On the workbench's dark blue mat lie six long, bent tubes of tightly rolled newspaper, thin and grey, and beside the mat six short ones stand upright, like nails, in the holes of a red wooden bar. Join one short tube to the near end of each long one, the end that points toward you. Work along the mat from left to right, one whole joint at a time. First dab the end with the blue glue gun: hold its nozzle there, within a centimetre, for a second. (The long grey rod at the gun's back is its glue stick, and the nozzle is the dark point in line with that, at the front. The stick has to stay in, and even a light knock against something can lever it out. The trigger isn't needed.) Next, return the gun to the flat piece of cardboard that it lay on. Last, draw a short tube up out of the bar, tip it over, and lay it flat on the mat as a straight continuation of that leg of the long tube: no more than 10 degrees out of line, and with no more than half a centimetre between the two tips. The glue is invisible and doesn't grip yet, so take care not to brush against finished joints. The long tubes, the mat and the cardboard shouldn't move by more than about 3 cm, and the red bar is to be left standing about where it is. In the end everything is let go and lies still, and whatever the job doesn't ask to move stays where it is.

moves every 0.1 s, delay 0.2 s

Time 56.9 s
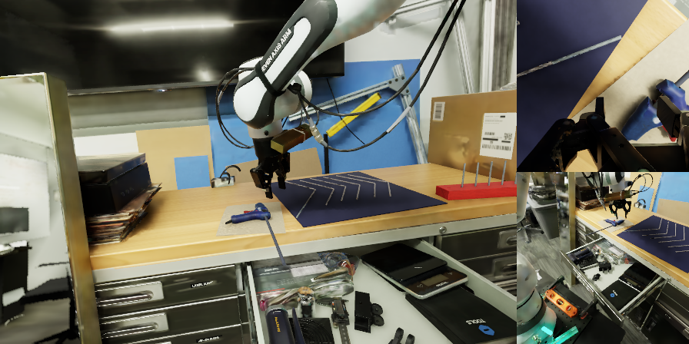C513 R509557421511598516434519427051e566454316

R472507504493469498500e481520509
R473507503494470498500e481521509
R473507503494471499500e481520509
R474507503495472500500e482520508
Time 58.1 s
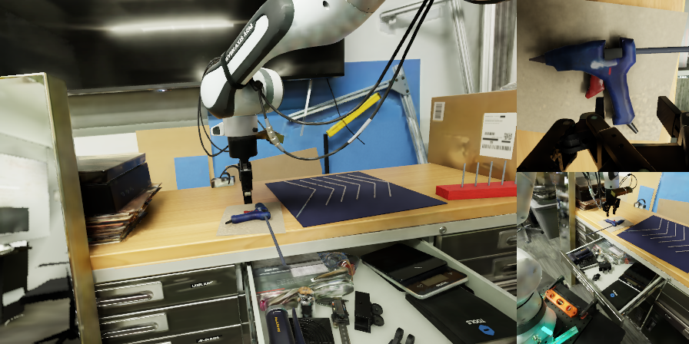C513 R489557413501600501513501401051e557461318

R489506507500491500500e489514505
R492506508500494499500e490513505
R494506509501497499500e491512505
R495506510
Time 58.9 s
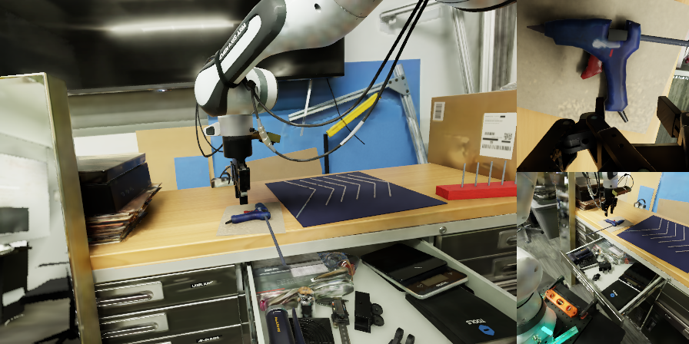C513 R486557412499600499527499404051e555463318

R497504506
R498502504
hold
hold
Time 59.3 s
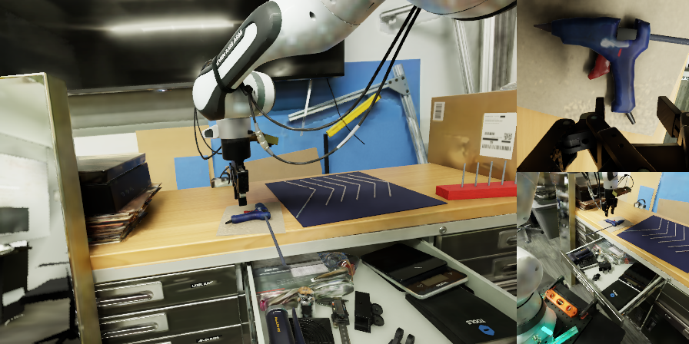C513 R485559414500600500527500404051e554465319

R501498499
R501499499
R501500498
R501500498
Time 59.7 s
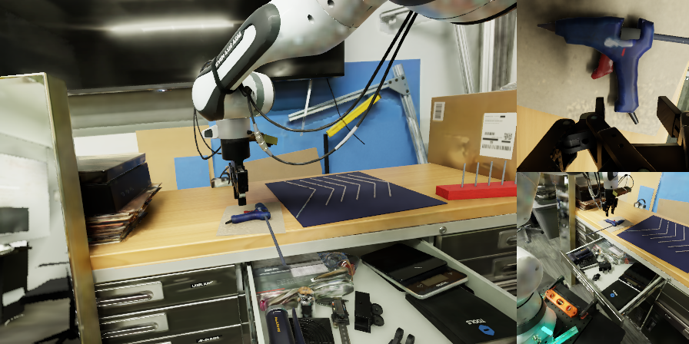C513 R485559415500600500527500404051e553466319

R501500498
R501500498
R501500498
R501500498
R500509498
R500519498
R499528498
R498535500
R496532502
R496526503
R496519503
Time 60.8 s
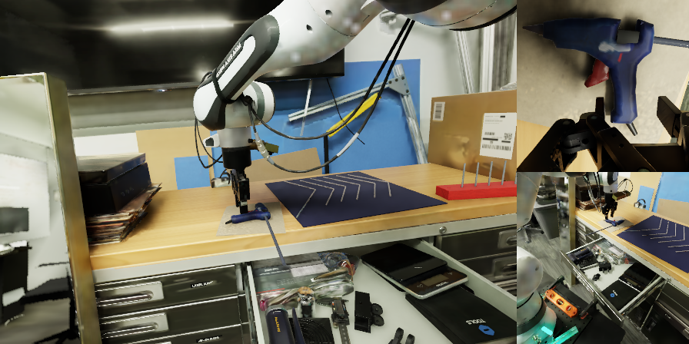C513 R485566413501600498527498404051e553468320

R496514503
R496509503
R496506503
R496504503
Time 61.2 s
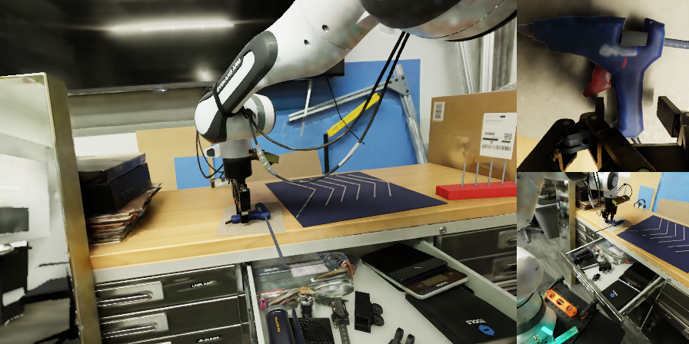C513 R485571413501600498527498404051e552470321

R496503503
R496503503502501501460
R497503502501501501460
R498502501501501501460
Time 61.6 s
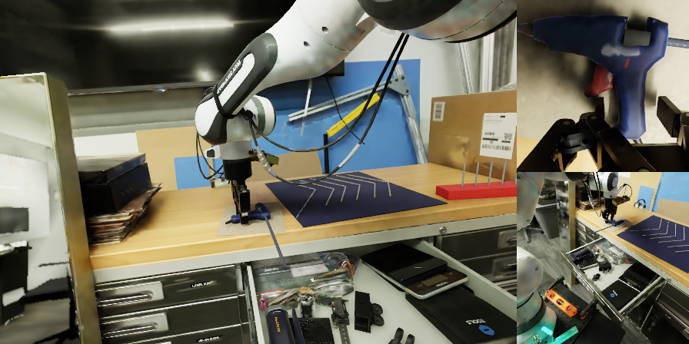C513 R485572414501600499527499404049e552470321

R499501500501501500462
R500501499500501500469
R500501499500501500469
R500501499500501500469
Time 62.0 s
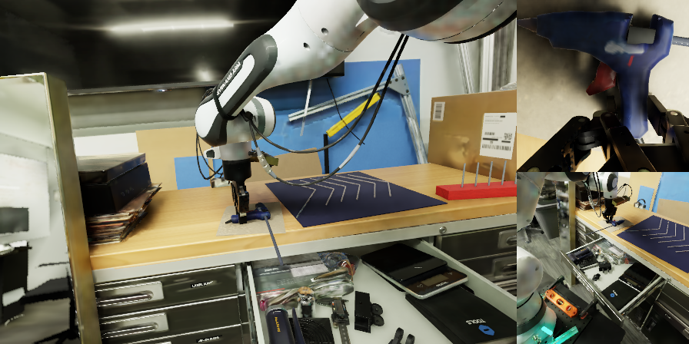C513 R484572414500600500527500404031e552470321

hold
hold
hold
hold
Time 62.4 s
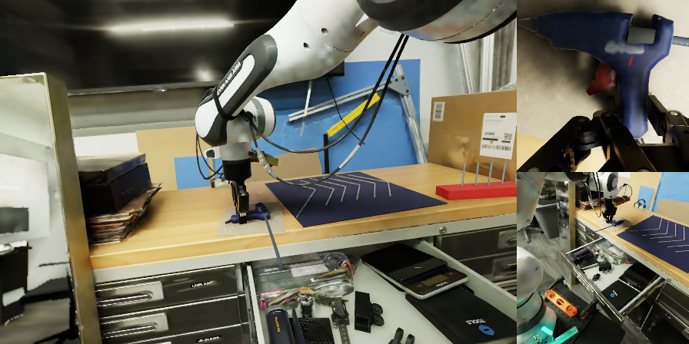C513 R484572414500600500526500404031e552470321

R500492499
R500482499
R500469499
R501457499
R502459498
R503467498
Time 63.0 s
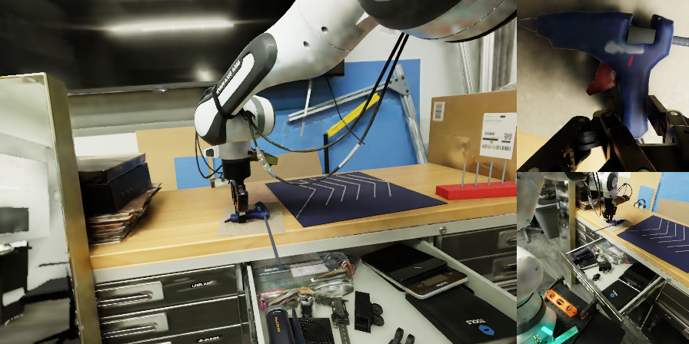C513 R484571414500600501526501403031e552470321

R504477498
R504485498
R504488498
R504488498
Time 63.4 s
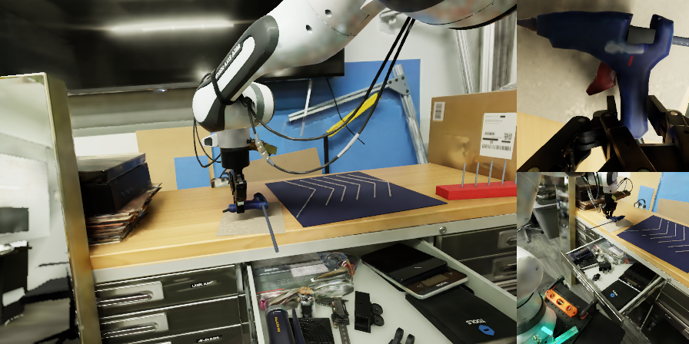C513 R483564415499600501526502403031e553467320

R503488499
R501490501
R501493502
R500498502
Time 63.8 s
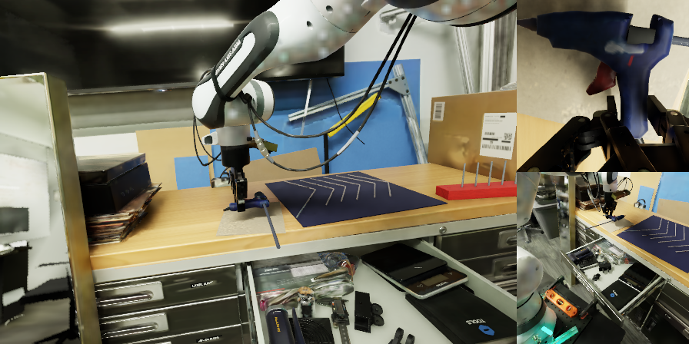C513 R484562414500600500526500403031e553467319

R500501502
R500503502
R500503502
R500503502
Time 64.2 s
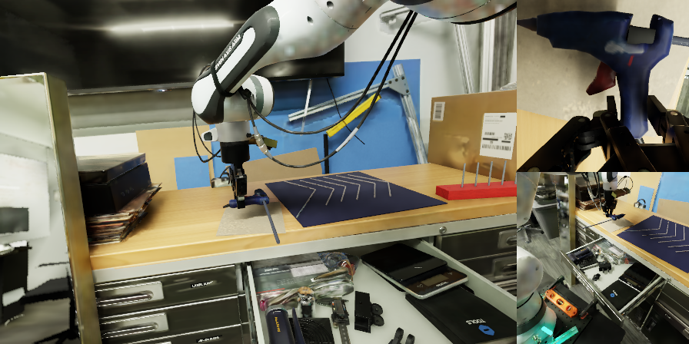C513 R484561414500600500526500403031e553466319

R500503502
R499503501
R499502501
R499502501
R499501502
R499500502
R499500502
hold
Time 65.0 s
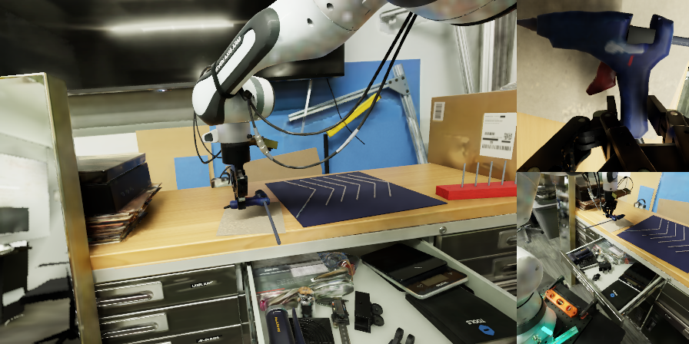C513 R485561414500600499526499403031e553466319

R511498499498499500490
R522497498495500500490
R536494495492500499490
R545492492490500499490
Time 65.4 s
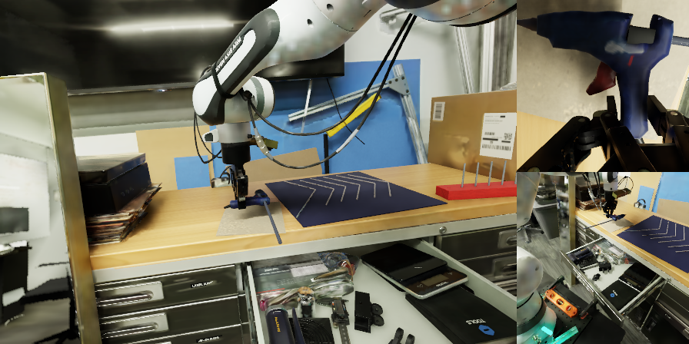C513 R486561414501600499527499404031e553467320

R544489489490500500490
R545486486489501500490
R545486482489501500490
R546487480488501500490
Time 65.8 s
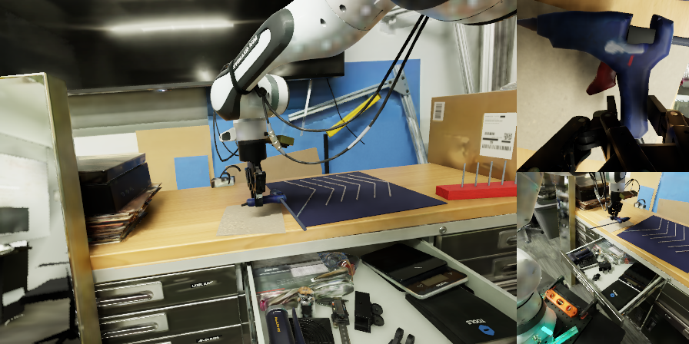C513 R498561416502600491527491404031e558466322

R547488480488501500490
R548488480488501500490
R548488480488501500490
R548489480489500500490
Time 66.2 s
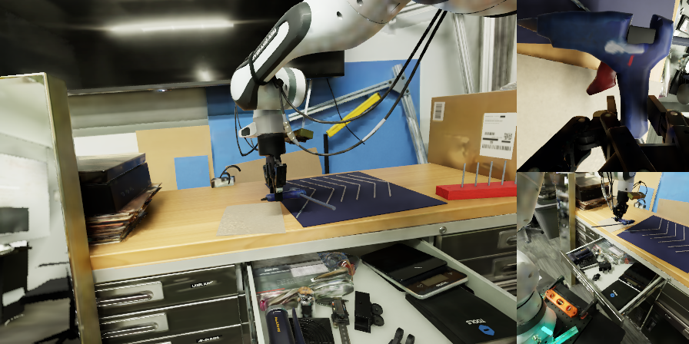C513 R512558414503598481526480405031e563464323

R547489480489501500490
R544490481489501499490
R531491483492501500490
R523499485494501500490
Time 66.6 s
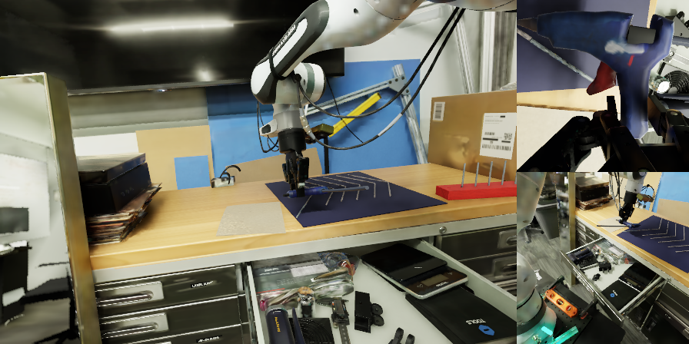C513 R526557412504595470526470408031e568463325

R516505486495501500490
R514510486495501500490
R511509488496501500490
R508511490497501500490
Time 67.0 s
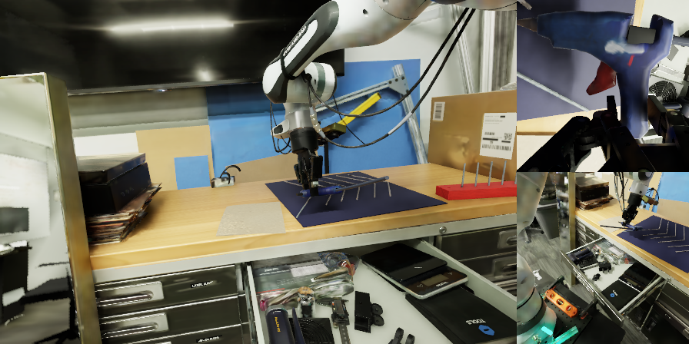C513 R534557411505594465526465410031e570463326

R505510491
R503510492
R502510493
R501508494
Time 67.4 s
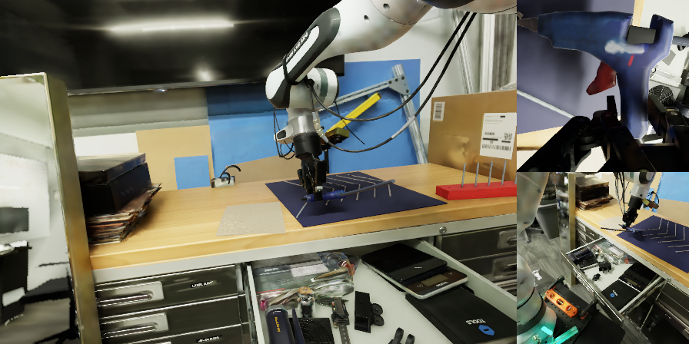C513 R536560409506593463526463411031e570464326

R501509495
R501510496
R501509496
R501507496
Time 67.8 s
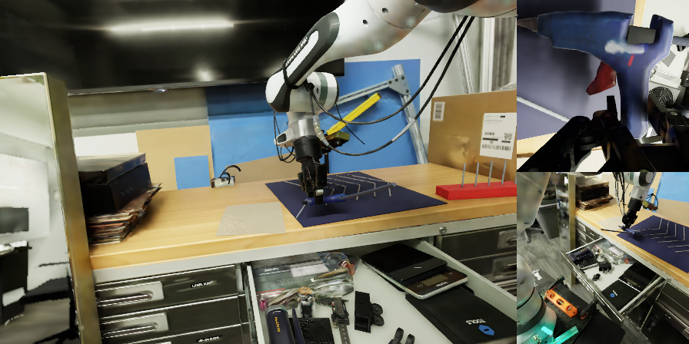C513 R536562409506592462526462411031e570464327

R501504496
R501503496
R501502496
R501501496
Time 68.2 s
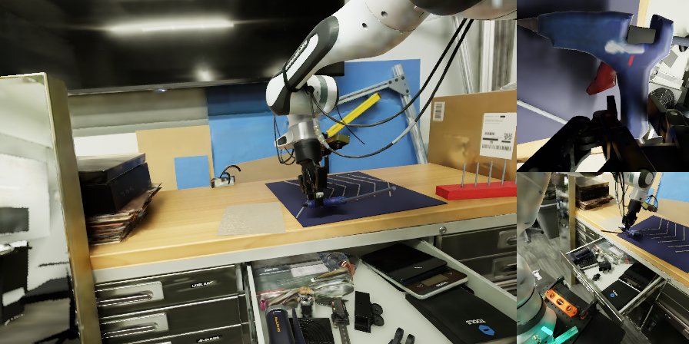C513 R536564409506592462526462411031e570465327

R501499496
R501498496
R501498496
R501498497
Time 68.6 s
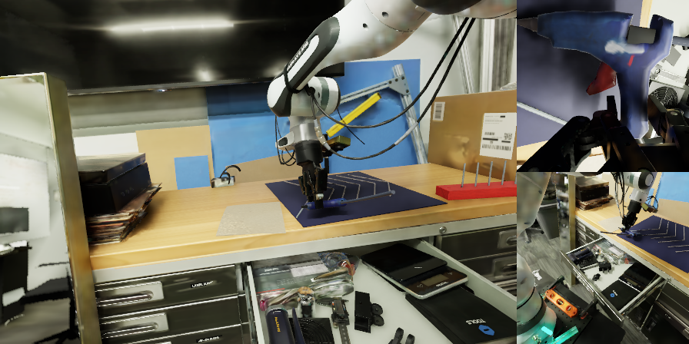C513 R536565409504593462525462411031e570465327

R500498498
hold
hold
hold
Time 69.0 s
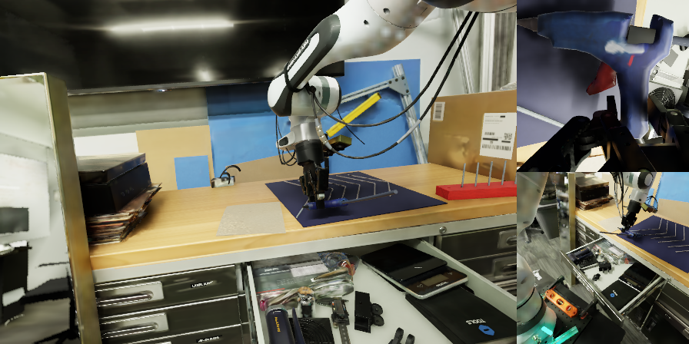C513 R536564408505592462525462411031e570463326

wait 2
R499490501
R499480501
R486471503503500501490
R473464503505499501490
R461474503507499501490
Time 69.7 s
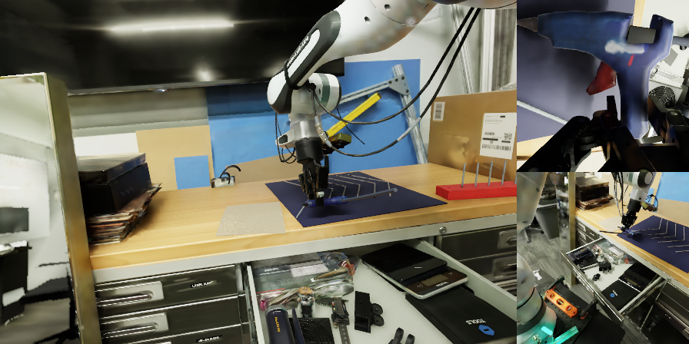C513 R536562408504593463525464410031e570462325

R453487504508500500490
R451500506509501500490
R451508508509501500490
R453512509509501500490
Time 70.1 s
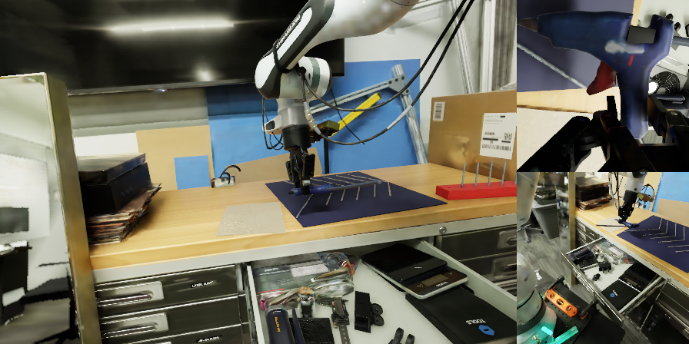C513 R525554409503596471528471409031e568459322

R456513510509501500490
R456514511510501499490
R456514512510501499490
R456514512511501498490
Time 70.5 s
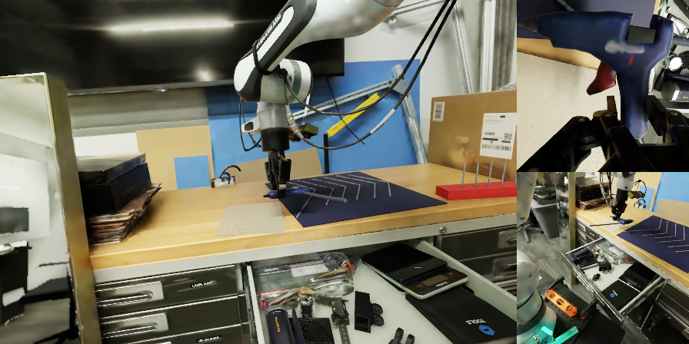C513 R510556410500598480530481407031e563460320

R456515513511501498490
R455516514511500498490
R458515515510500498490
R467524515508501498490
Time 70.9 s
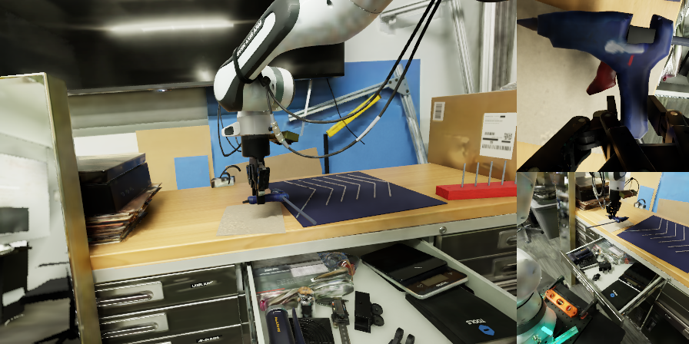C513 R496559411499599490531491405031e558462319

R476532515507501498490
R487534514505502498490
R494532513503502498490
R497525512502502498490
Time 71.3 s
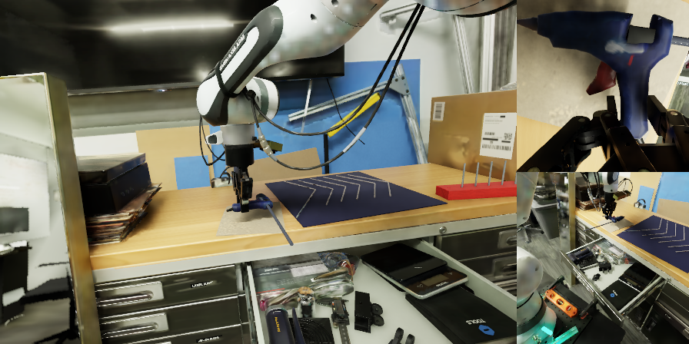C513 R486564411498600497532497405031e554465319

R498519511502502498490
R498512511502501498490
R499508510502501498490
R499506510502501498490
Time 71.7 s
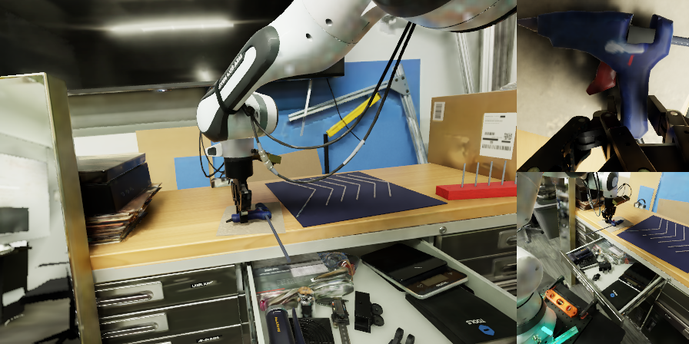C513 R485571412498600498531498405031e552468320

R499505510502501498490
R499505509502501498520
R499506509501501497520
R499505508501501498520
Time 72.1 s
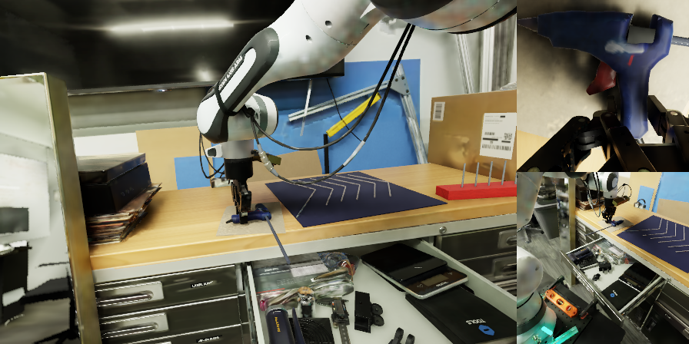C513 R485571412498600498531499405031e552468321

R498505505500501499513
R499504501
R500503499
R501501498
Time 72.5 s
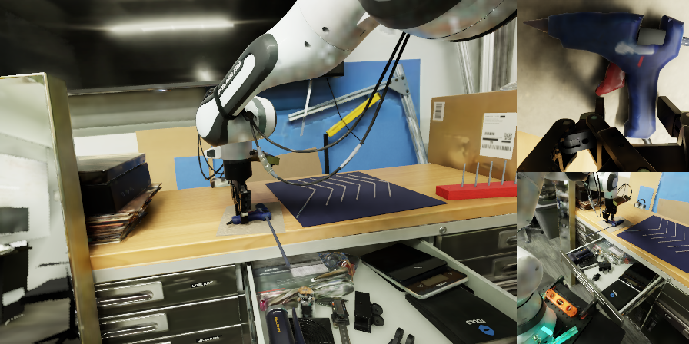C513 R485572415500600500531500405051e552470321

R501499498
R501499498
R501499498
R501499498
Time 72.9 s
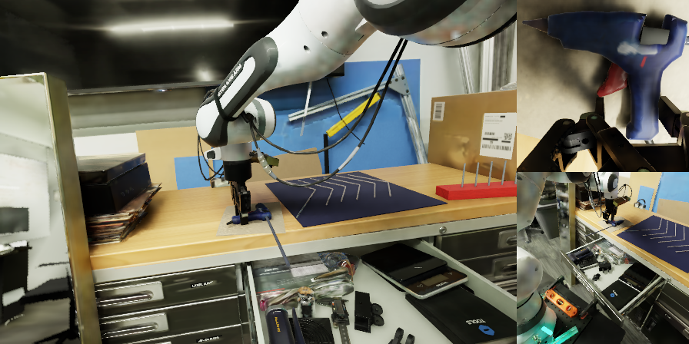C513 R485573415500600499530499405051e552471322

hold
R501492499
R501485499
R501472499
R501462498
R501458498
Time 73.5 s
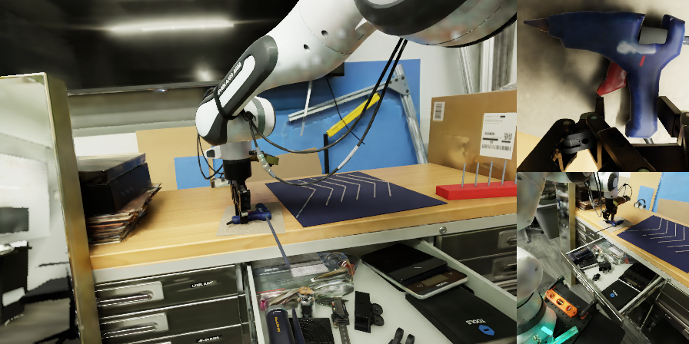C513 R485571415500600499530499405051e552471322

R502458497
R502471497
R502484496
R502494496
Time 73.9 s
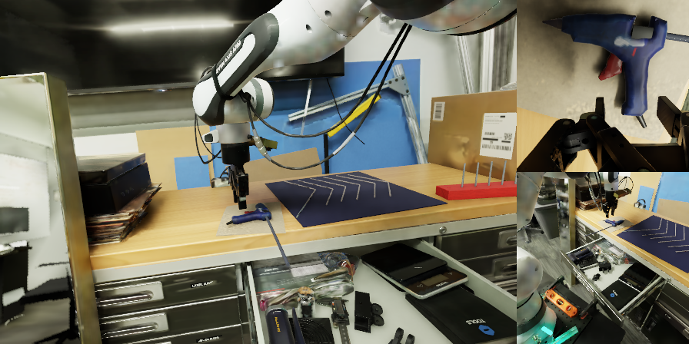C513 R484560415500600499530499405051e553468321

R502498496
R502499497
R502499497
R502499497
R502499497
R502499497
R501499497
R501498497
R501498498
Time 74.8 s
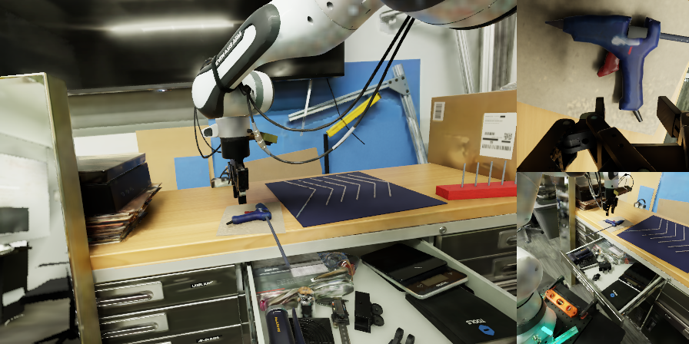C513 R485558415500600499530499405051e553467320

hold
hold
hold
R499501501
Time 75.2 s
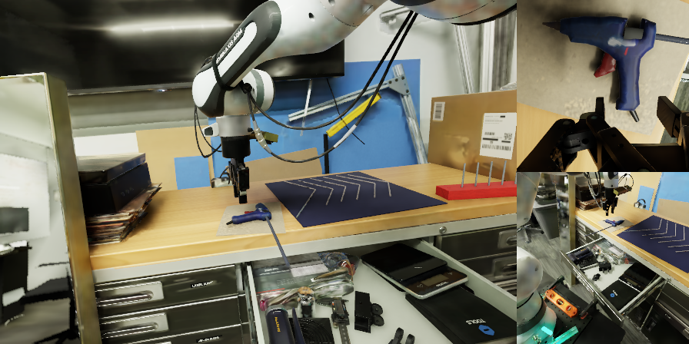C513 R485557414501600499530499405051e554466320

R498501502
R498501502
R498501502
R502501504501500500500e500501501
R513502511503501498500e503500502
R531503521505502495500e508497503
R553503531508503491500e514494504
R575502540510504488500e520491505
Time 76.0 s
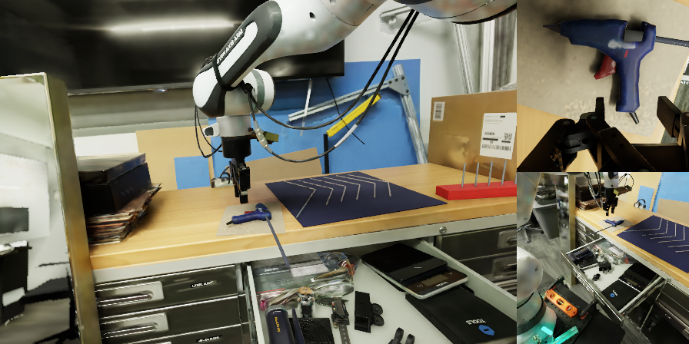C513 R487558415502600500530499405051e554466320

R592500544511505486500e525487504
R607497545513505484500e530484503
R618495544514504482500e533481501
R627492540514503480500e536479499
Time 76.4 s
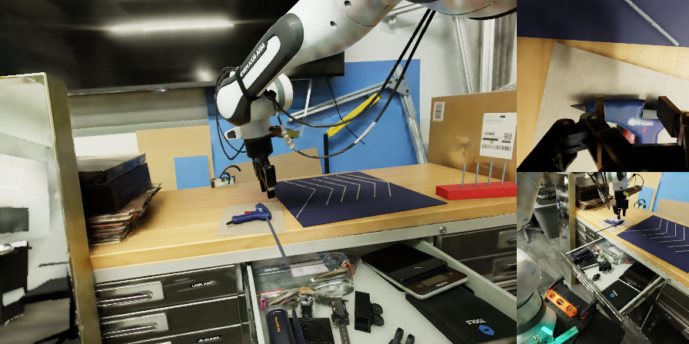C513 R509559428515598510528505404051e560464322

R632490533513501479500e538478496
R634488526513499479500e539477494
R633487518512498479500e540476490
R630486508511496479500e540475487
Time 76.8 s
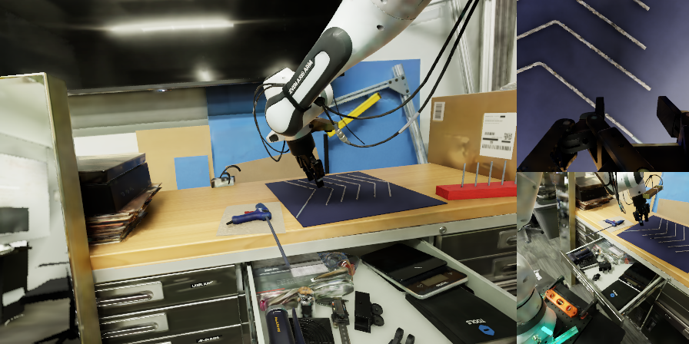C513 R549557443537590523528513405051e570460323

R624487499509495480500e539476485
R616488491507493481500e537476482
R606490483504492483500e535477480
R596493477503491484500e532478479
